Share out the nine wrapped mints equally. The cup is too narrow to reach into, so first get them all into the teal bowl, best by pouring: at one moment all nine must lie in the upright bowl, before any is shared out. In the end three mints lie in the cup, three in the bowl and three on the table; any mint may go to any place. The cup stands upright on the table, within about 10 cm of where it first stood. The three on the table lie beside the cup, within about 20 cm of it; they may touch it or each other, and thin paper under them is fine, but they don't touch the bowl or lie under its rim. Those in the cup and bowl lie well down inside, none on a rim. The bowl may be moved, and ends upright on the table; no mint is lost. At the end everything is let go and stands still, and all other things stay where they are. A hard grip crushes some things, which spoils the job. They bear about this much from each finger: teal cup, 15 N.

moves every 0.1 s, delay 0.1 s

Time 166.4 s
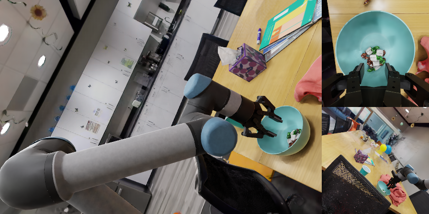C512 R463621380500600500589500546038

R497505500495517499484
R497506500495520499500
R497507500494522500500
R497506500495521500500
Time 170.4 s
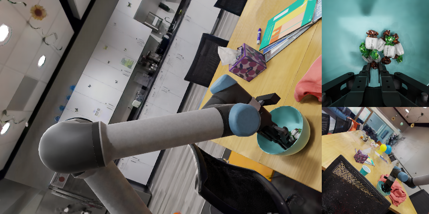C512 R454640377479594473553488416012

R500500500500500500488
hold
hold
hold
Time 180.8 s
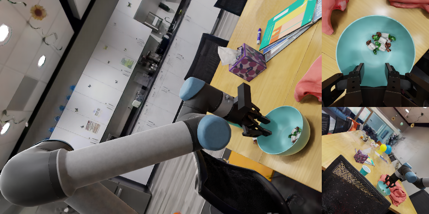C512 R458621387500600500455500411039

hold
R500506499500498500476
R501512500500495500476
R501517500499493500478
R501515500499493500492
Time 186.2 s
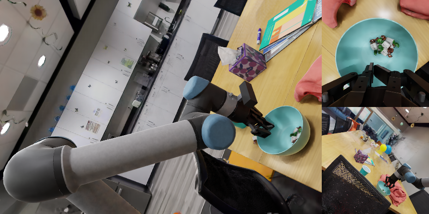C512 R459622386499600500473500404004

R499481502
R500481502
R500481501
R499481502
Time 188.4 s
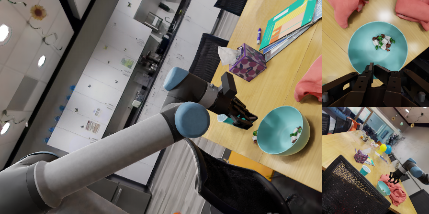C512 R459608390500600500473500404004

R488561598
R479566596
R479551568
R488527531
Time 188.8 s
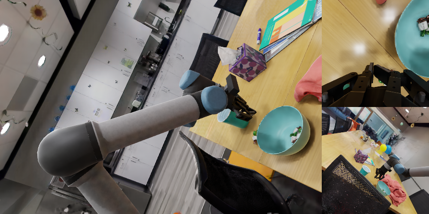C512 R454628422500600500473500404004

R496508507
R500502500
R500502500
R500502499
R500503499
R500502499
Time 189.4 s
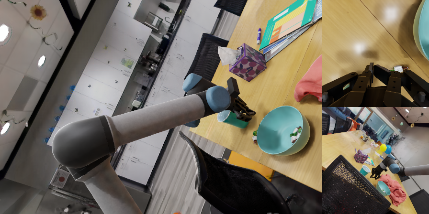C512 R451632427500600500473500404004

hold
hold
hold
R500497499500494500535
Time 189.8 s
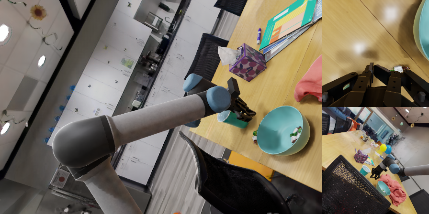C512 R451632427500600500473500404004

R500493499500489500535
R500488500500482500535
R500485500500480500523
R501486500500482500512
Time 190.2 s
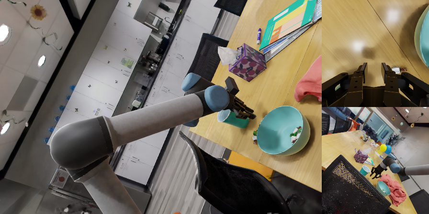C512 R451630426500600500488500401033

R501488500500486500500
R501493501500493500500
R501495501500497499500
R501497501
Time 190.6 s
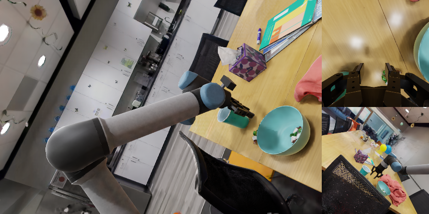C512 R451627426499600499504499400039

R501497501
R500498501
R500498501
hold
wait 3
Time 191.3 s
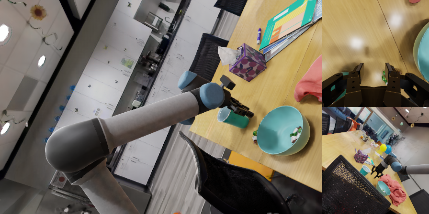C512 R452626426500600500504500400039

R501499496500499500500
R505497486500497500500
R509495470500493500500
R513494455500490500500
R513493444500488500500
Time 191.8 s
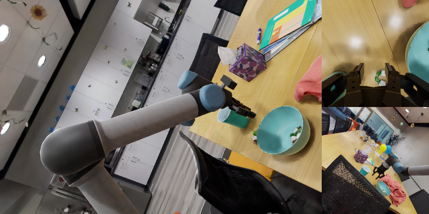C512 R454625420500600500510500400039

R511493438500487500500
R508493435500486500500
R504494436500485500500
R501496441500486501500
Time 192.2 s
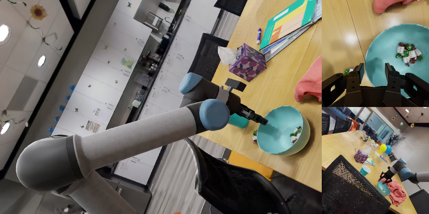C512 R457622398500600500526500404039

R498497450500488501500
R497499462500491500500
R497499476500494500500
R499500489
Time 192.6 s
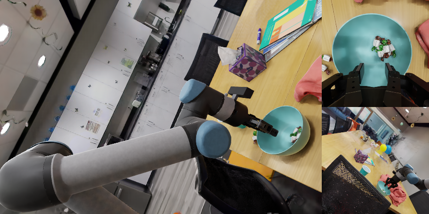C512 R457621381500600500540500408039

R500500496
R500501498
R500501498
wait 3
R500507500497502502476
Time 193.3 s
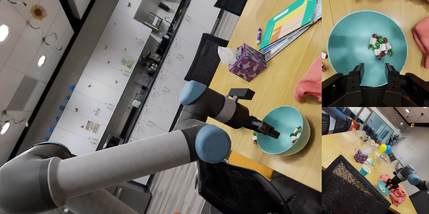C512 R457621379500600499541500409039

R500513500493504503476
R500512500493504503477
R499512499492504503491
R499513500491504504500
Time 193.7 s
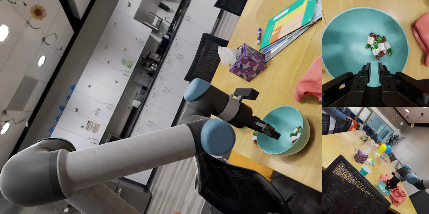C512 R457624379497600493538494408015

R500517500489505505500
R500513500492504504500
R499513500493503504500
R498514500493503504500
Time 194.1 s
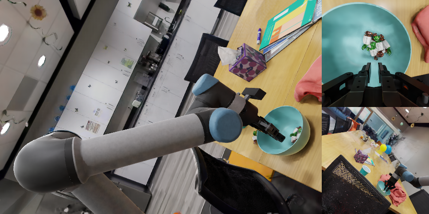C512 R457629379491598482533486407015

R499515500493503503500
R499513499496502502500
R499511498
R498510498
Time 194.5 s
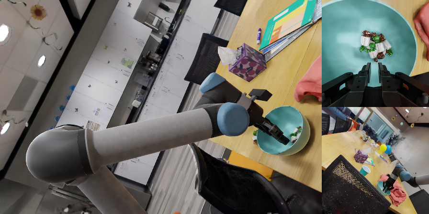C512 R457634378487596476531481407015

R498509498
R498508498
R499508498
R499509498
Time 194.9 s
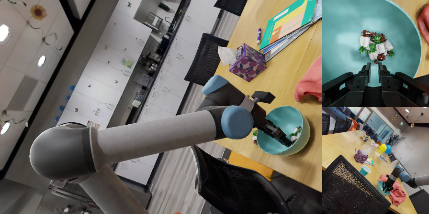C512 R456636378487596476531481407015

R499509498
R498509497
R498509497
R499506498
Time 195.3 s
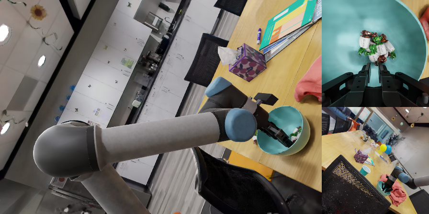C512 R456639377487596476531481407015

R499504499
R498502502504500499500
R497503505509500498500
R497503507511500497500
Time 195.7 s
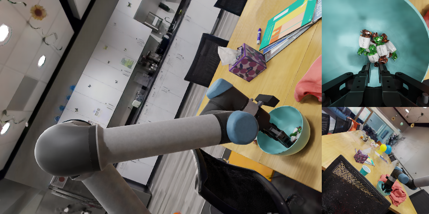C512 R456640377488597479531483406015

R498502507510501497500
R499501504506501498500
hold
hold
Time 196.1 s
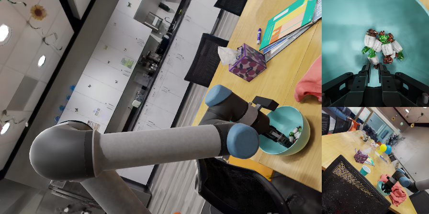C512 R455641380491599490530493405015

hold
R500500500500500500485
R500500500500500500485
R500500500500500500487
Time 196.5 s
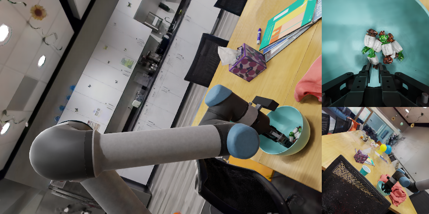C512 R455641380491599490530493405011

R500500500500500500493
R500500500500500500492
R500500500500500500492
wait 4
R500494500
R501488501
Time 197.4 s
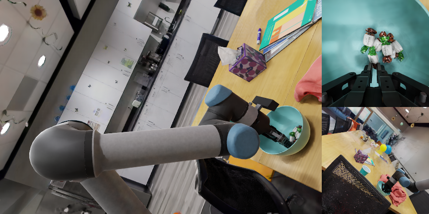C512 R455641379490599490530493405008

R502483501
R502483502
R502485502
R502485502501499499493
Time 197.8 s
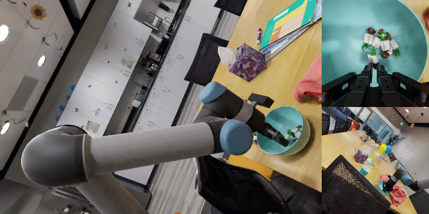C512 R455636380490599490530493405008

R502485501
R502483501502499498493
R502483501
R502483501502500498493
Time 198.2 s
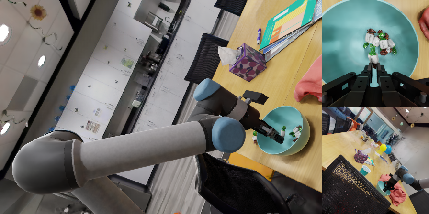C512 R456630380492599491530494405008

R502483500
R502483500502500498493
R502485501
R501485501502500498493
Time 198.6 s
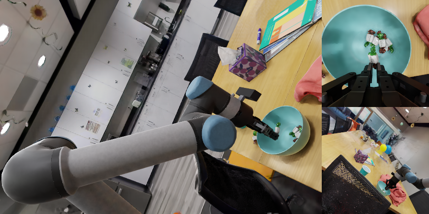C512 R456624380494600493530495405008

R501485500502500498493
R502483500502499498493
R502483500502499498493
R502483500
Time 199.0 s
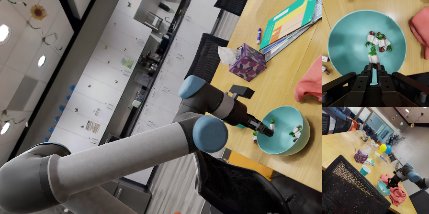C512 R457619380496600495531497405008

R501483500502500498493
R502483500
R501488501
R502488501502500499493
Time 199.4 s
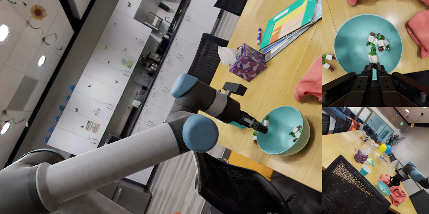C512 R457613380498600497531498405007

R501487501
R502483500502499498493
R501487500
R502492500
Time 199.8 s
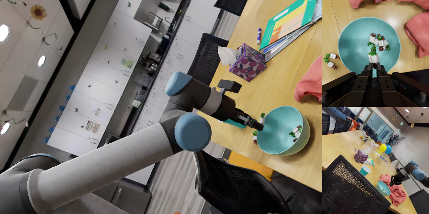C512 R457608380499600499531500405007

R501497500
hold
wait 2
R495505511
R480518537
